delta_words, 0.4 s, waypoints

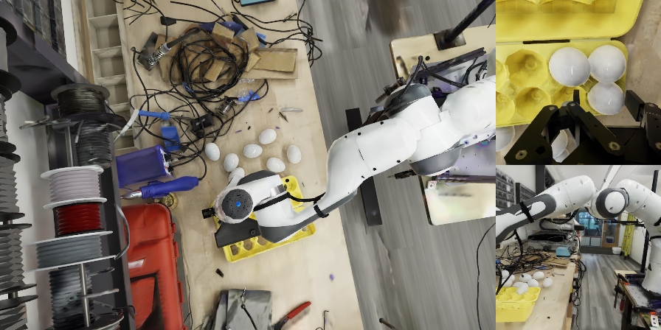R -75 1214 50, -16 99 1, -95 -15 -27, 62. Camera 1263, 0 99 16, 100 0 0

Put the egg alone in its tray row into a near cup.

R left 6 up 1 away 1 tipleft 1 close 3
